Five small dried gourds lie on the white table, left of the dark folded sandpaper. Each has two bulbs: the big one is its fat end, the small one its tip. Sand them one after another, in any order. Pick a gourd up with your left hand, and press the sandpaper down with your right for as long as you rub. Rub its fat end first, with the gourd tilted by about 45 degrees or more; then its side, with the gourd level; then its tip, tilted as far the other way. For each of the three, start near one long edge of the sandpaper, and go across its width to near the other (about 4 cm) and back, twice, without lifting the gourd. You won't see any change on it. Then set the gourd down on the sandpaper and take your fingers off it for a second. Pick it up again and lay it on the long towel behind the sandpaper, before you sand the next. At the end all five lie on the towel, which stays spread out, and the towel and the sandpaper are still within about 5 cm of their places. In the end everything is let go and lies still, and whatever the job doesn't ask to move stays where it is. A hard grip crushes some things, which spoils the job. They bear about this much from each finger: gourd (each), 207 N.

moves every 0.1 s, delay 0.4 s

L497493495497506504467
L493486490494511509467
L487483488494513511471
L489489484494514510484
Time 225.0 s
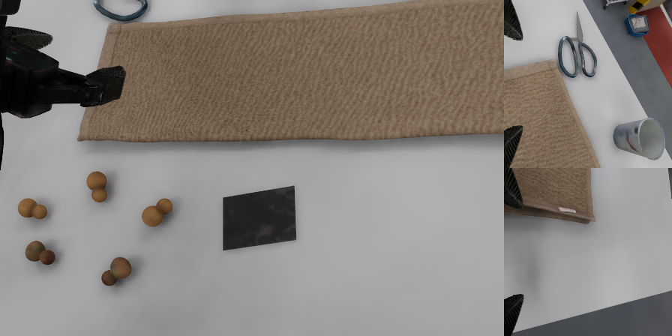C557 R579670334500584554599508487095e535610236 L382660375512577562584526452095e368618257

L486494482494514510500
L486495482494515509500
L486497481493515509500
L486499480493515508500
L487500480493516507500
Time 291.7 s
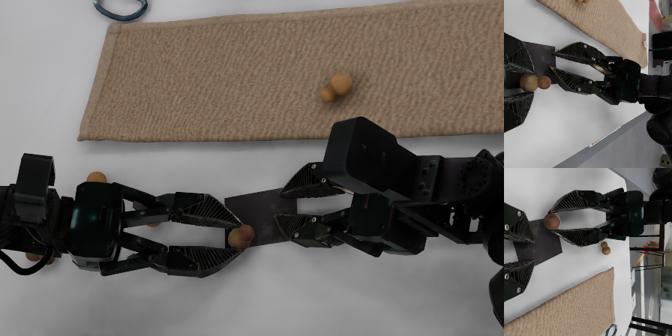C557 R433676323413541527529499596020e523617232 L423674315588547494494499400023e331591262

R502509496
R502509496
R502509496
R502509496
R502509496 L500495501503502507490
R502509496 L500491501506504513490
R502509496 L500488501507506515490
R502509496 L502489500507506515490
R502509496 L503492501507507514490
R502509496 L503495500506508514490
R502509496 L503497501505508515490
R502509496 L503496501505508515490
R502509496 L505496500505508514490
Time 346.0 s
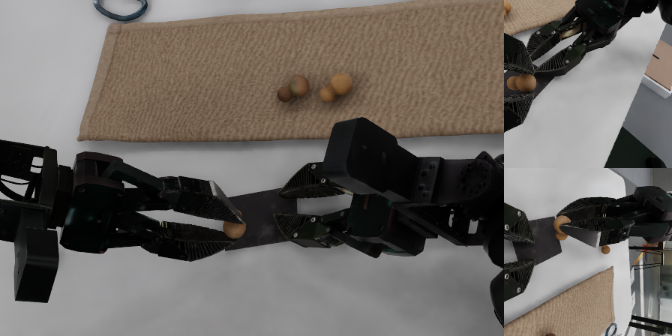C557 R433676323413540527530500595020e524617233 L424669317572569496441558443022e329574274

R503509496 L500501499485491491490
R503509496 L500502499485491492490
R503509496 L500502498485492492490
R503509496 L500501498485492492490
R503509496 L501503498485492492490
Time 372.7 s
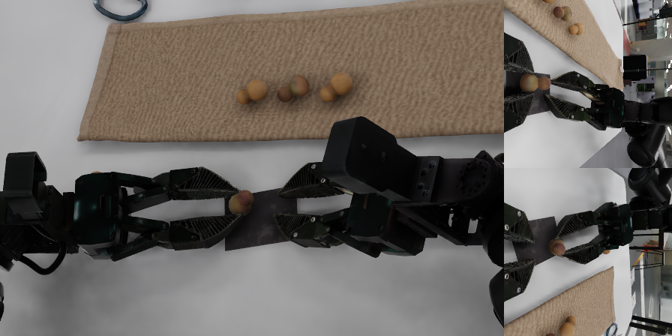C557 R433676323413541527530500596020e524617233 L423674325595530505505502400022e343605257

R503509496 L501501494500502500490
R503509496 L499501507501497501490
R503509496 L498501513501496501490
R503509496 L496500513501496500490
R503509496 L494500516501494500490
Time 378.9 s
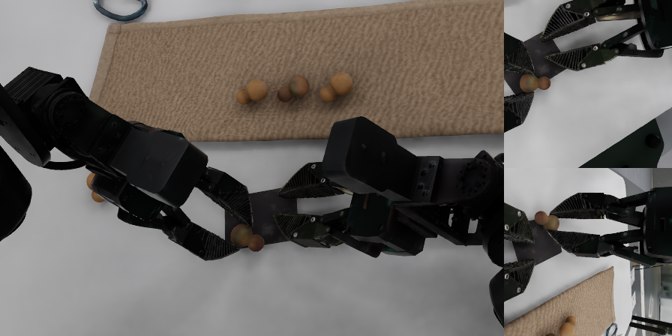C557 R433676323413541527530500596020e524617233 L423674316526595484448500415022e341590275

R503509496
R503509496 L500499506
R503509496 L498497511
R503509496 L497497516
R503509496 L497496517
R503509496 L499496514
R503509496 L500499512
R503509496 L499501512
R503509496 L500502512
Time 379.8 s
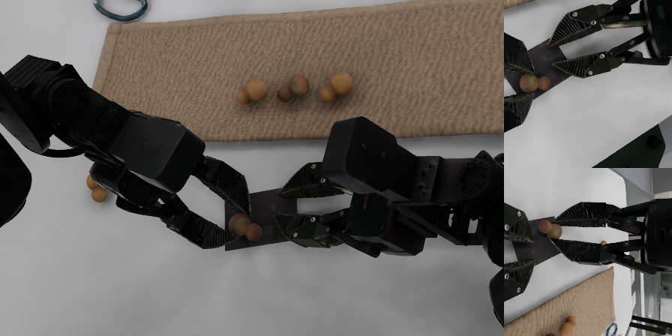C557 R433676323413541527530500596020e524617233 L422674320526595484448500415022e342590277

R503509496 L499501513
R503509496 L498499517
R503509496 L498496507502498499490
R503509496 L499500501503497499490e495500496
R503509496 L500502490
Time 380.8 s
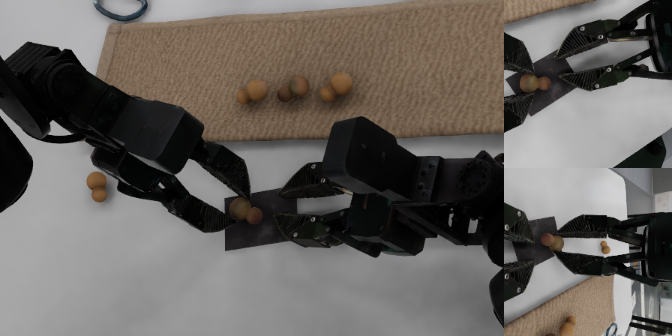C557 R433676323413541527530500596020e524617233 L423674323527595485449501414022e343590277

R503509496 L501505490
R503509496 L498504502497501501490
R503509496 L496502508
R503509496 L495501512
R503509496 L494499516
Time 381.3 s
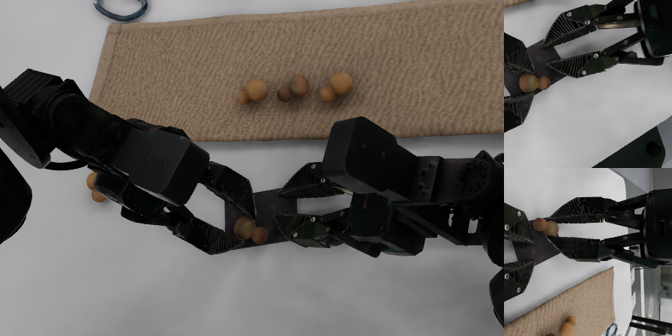C557 R433676323413541527530500596020e524617233 L424674318528595487449503414023e341590275

R503509496 L493497521
R503509496 L493497521
R503509496 L496497516
R503509496 L499499513
R503509496 L499501513
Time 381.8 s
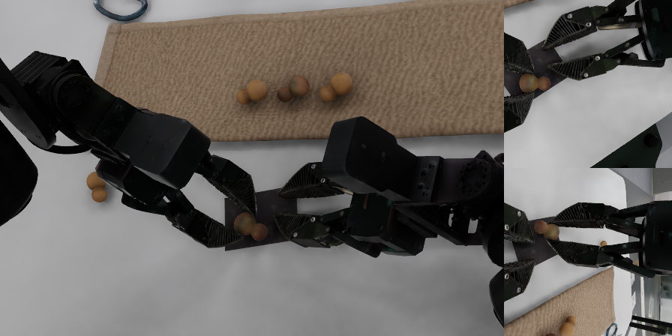C557 R433676323413541527530500596020e524617233 L423674321527595483448499415023e344590277

R503509496 L502502499
R503509496 L503502488
R503509496 L503501483
R503509496 L503500480
R503509496 L502502483
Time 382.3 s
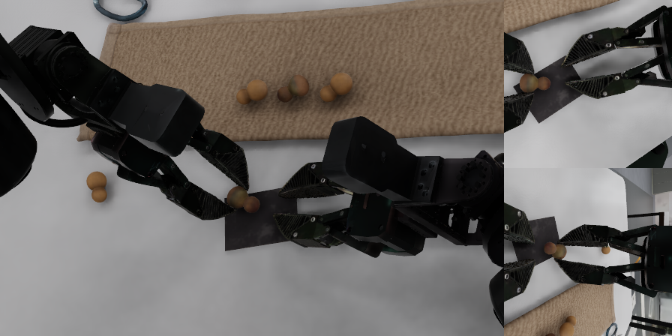C557 R433676323413541527530500596020e524617233 L422674327526595484448500414023e345590279

R503509496 L502504486
R503509496 L502504487
R503509496 L501503487
R503509496 L501501486
R503509496 L501501486
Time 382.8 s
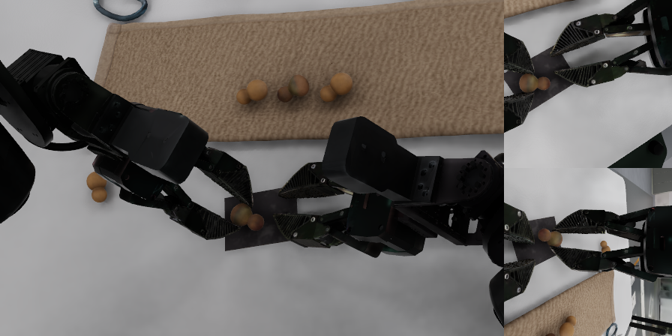C557 R433676323413541527530500596020e524617233 L423674322527595486449501414023e343590277

R503509496 L501502487
R503509496 L501502488
R503509496 L500501491
R503509496 L500503493
R503509496 L501505495
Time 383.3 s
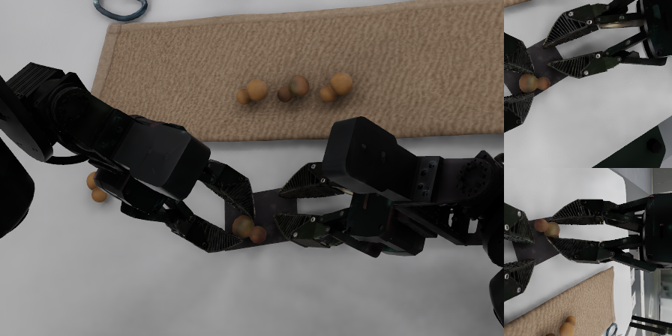C557 R433676323413541527530500596020e524617233 L424674318527595486449501414023e342590276

R503509496 L500504495
R503509496 L500500500500500500490
R503509496
R503509496
R503509496
R503509496
R503509496
R503509496
R503509496
R503509496
R503509496
R503509496
R503509496
R503509496 L500497499503507497490
R503509496 L500494499505514494490
R503509496 L497494500506516493490
R503509496 L498494502507516493490
R503509496 L497496502508515493490
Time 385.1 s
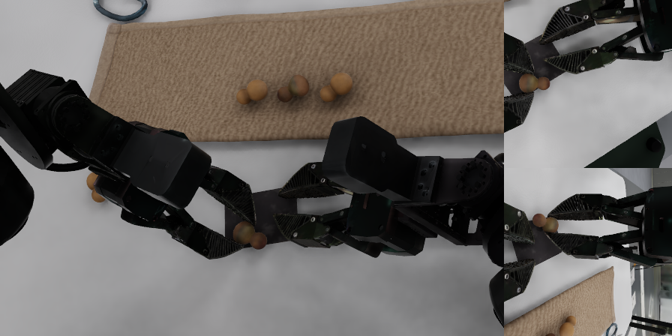C557 R433676323413541527530500596020e524617233 L424674317527595486447503415023e341590275

R503509496 L498498502508515493490
R503509496 L497500501508515494490
R503509496 L498500501508515494490
R503509496 L497500502509515494490
R503509496 L497499502509515494490
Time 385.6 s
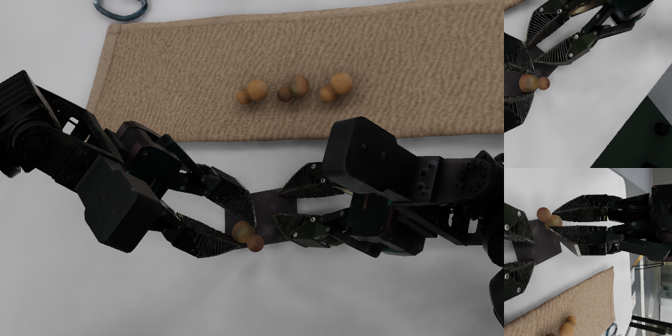C557 R433676323413541527530500596020e524617233 L425672316536592488426521436023e336587273

R503509496 L497499502509515494490
R503509496 L497499502510515494490
R503509496 L497499502510514494490
R503509496 L497498502510514494490
R503509496 L497498502510514494490
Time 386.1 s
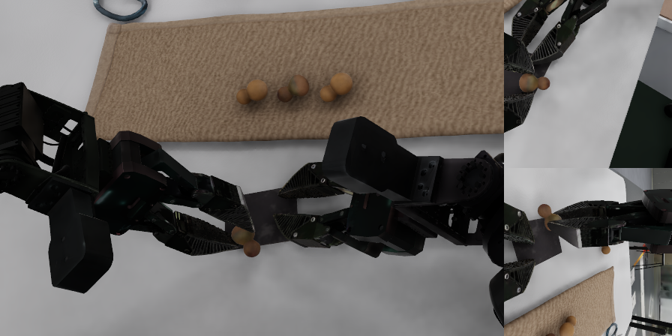C557 R433676323413541527530500596020e524617233 L425672316545589490415539465023e335585273

R503509496 L498497502511514495490
R503509496 L498497503511514495490
R503509496 L499496502511514494490
R503509496 L498496503512513495490
R503509496 L498496502512513495490
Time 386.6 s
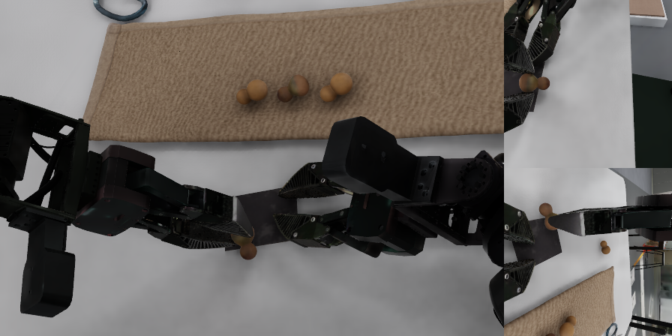C557 R433676323413541527530500596020e524617233 L425672316553584493415553498023e334583274

R503509496 L500496500512514494490
R503509496 L499497500513514495490
R503509496 L499497500513513495490
R503509496 L500497500513513495490
R503509496 L499498498513513495490
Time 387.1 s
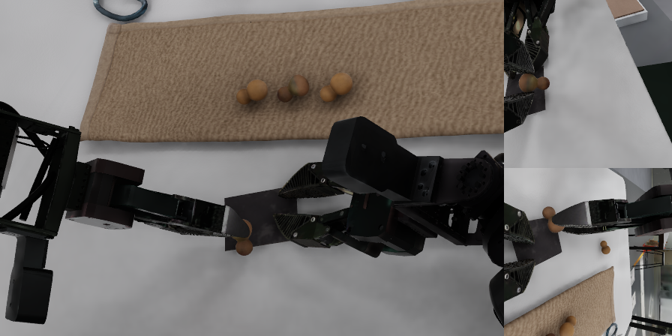C557 R433676323413541527530500596020e524617233 L425671317561579495425559531023e333581273

R503509496 L499498498513512495490
R503509496 L499498498513512495490
R503509496 L500498498513512495490
R503509496 L499499498514512496490
R503509496 L499499498514512496490
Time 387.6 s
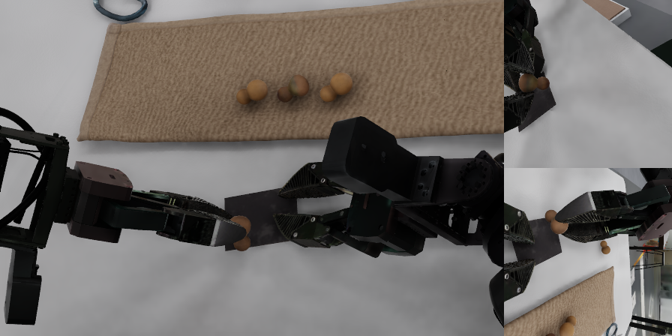C557 R433676323413541527530500596020e524617233 L425669317568573498443554562023e330580270

R503509496 L500499498514511495490
R503509496 L499499498514511495490
R503509496 L498501497514510496490
R503509496 L497502500515510496490
R503509496 L498504498515510496490
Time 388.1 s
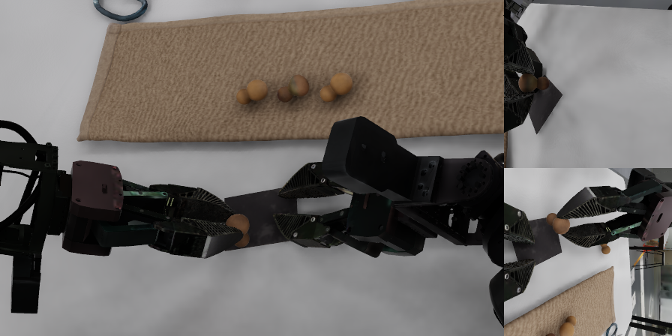C557 R433676323413541527530500596020e524617233 L425668317575566500465539585023e326578267

R503509496 L498506499515509497490
R503509496 L499508498514509497490
R503509496 L499508499513508496490
R503509496 L498506499509505497490
R503509496 L498504499503502500490
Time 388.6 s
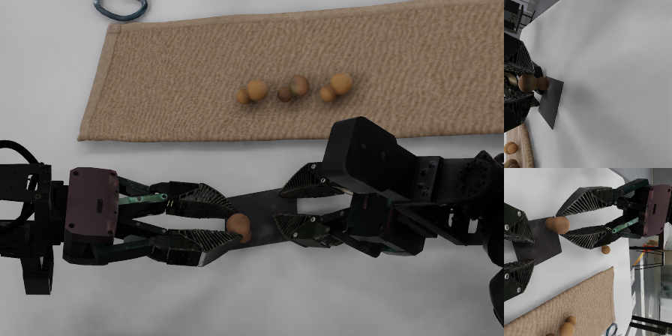C557 R433676323413541527530500596020e524617233 L425669317581559503486515598023e325580264

R503509496 L498504500
R503509496 L498503500
R503509496 L497503500
R503509496 L497503500
R503509496 L497503500
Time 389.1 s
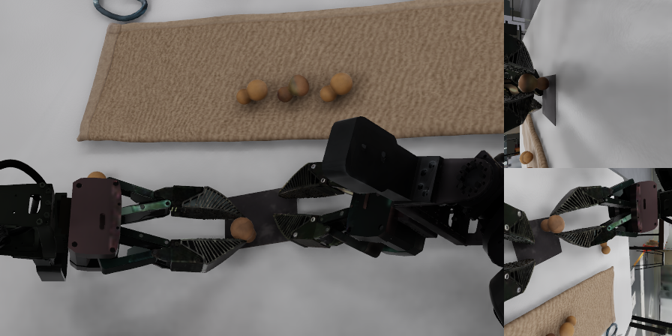C557 R433676323413541527530500596020e524617233 L426670317584554503497499600023e327583263

R503509496 L497503500
R503509496 L497503500
R503509496 L496502506500498500490
R503509496 L494500513501496500490
R503509496 L493501518502495500490
R503509496 L492501519502495500490
R503509496 L491501519502496500490
R503509496 L491501518502496501490
R503509496 L491501519502495501490
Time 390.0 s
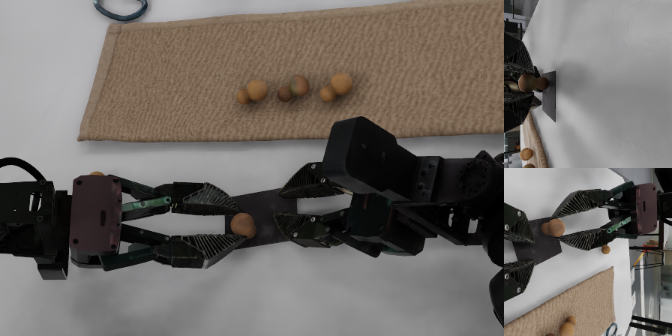C557 R433676323413541527530500596020e524617233 L426670319585553505495499600023e327583263

R503509496 L491500519503495500490
R503509496 L495501505501498501490
R503509496 L499501490498502501490
R503509496 L502501484497504501490
R503509496 L502501483498504501490
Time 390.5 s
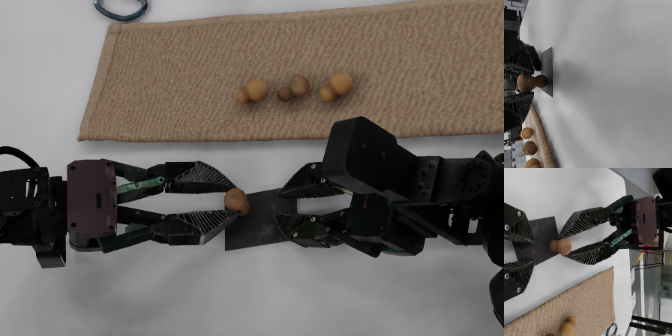C557 R433676323413541527530500596020e524617233 L423670326584553512489495599023e328584264

R503509496 L503501482498504501490
R503509496 L502501482497504501490
R503509496 L502500482497504500490
R503509496 L502500482497504500490
R503509496 L500500496499501500490
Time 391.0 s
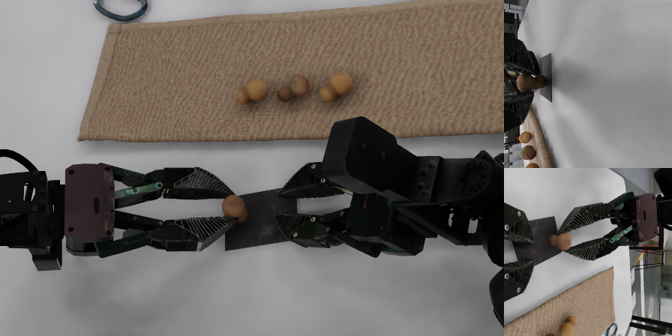C557 R433676323413541527530500596020e524617233 L423671323584554509492497600023e327583263

R503509496 L498500511502497500490
R503509496 L497500517502496499490
R503509496 L496500518502496499490
R503509496 L495500520503495500490
R503509496 L494499520503495500490
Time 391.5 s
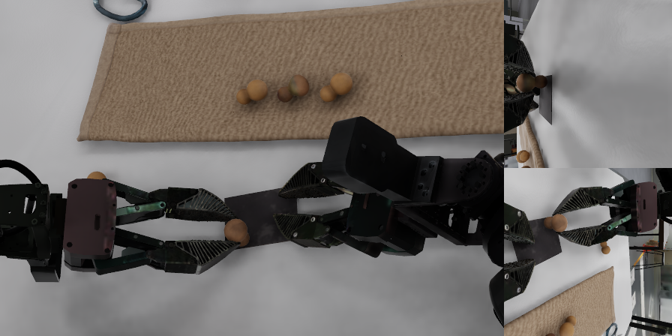C557 R433676323413541527530500596020e524617233 L424671317584555504496500600023e326582263

R503509496 L494499519502495500490
R503509496 L495499519502495500490
R503509496 L498499505501499500490
R503509496 L501500492499502501490
R503509496 L502500486498504501490
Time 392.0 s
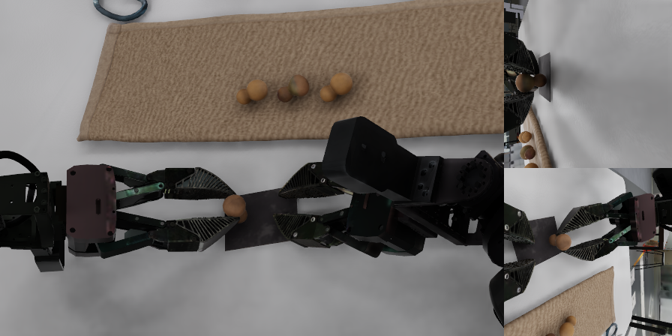C557 R433676323413541527530500596020e524617233 L423671324584553511490496599023e327584264

R503509496 L503499483497504500490
R503509496 L502500485498503500490
R503509496 L502500487498503500490
R503509496 L502500489498503500490
R503509496 L501499493
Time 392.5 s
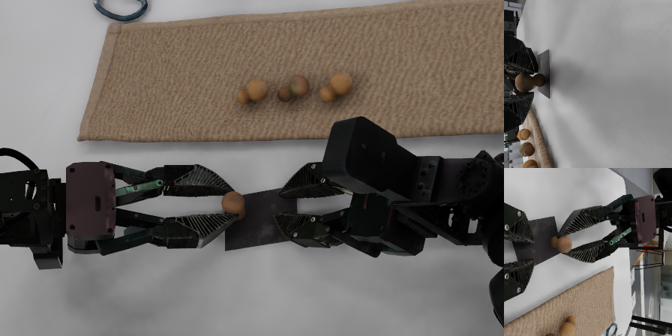C557 R433676323413541527530500596020e524617233 L423671324583554510491496599023e327583264

R503509496 L501499493
R503509496 L501499492499502500490
R503509496 L501499492
R503509496 L501499492499502500490
R503509496 L501499494
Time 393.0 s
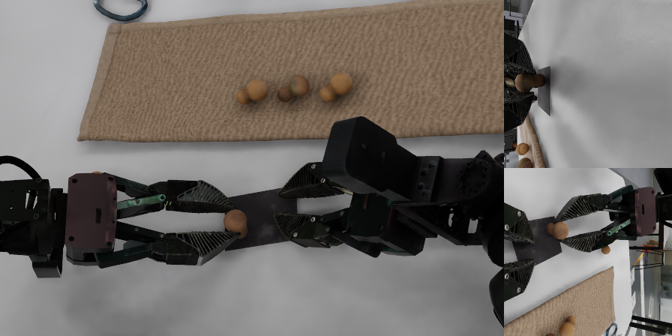C557 R433676323413541527530500596020e524617233 L423671319584555505495499600023e327583263

R503509496 L500498498
R503509496
R503509496
R503509496
R503509496
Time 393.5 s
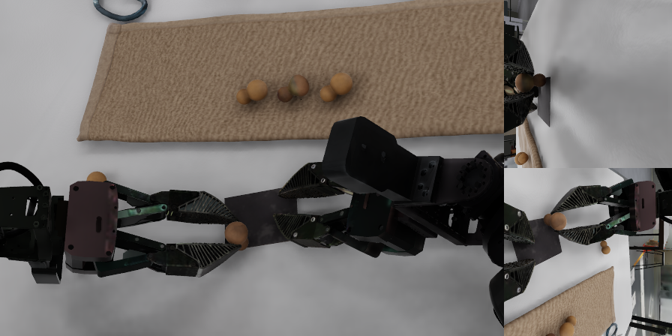C557 R433676323413541527530500596020e524617233 L424671316584555502497500600023e326582263

R503509496
R503509496
R503509496
R503509496 L501495502499499508490
R503509496 L501490503497498515490
R503509496 L502487505498499516490
R503509496 L503489506498499516490
R502508496 L503493506498498516490
R502508496 L506495506498499516490
R502508496 L506497504498499516490
R502508496 L506497506499498516490
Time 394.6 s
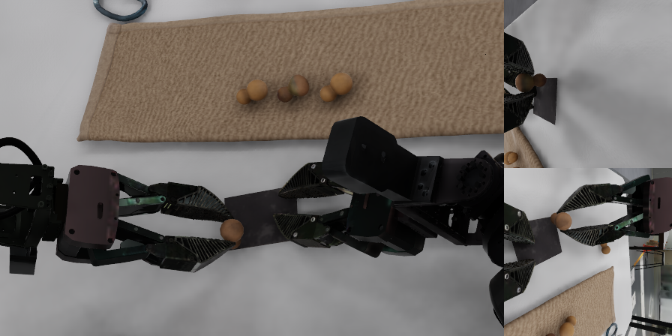C557 R433676323413541527530500596020e524617233 L423669316569572502494504600023e325577266

R502508496 L504499505498498516490
R502508496 L505499505498499516490
R502508496 L504500505499498516490
R502508496 L503502506499498516490
R502508496 L503505506498498516490
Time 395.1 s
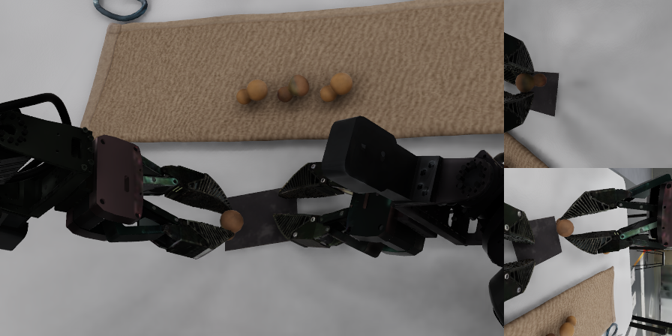C557 R433676323413541527530500595020e524617233 L423669319543590501488505599023e334577277

R502508496 L503506506499498515490
R502508496 L503504503499498510490
R502508496 L502504501499499508490
R502508496 L500506501500499508490e523495513
R502508496 L502507501500499508490e525491514
